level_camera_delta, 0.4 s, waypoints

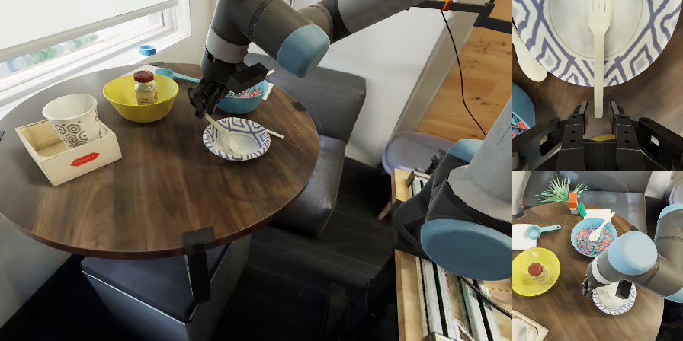R -85 322 559, -29 94 20, -57 0 -82, 25. Camera 393, 6 66 75, 100 -10 0

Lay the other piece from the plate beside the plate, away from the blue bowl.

R500503500500500500475
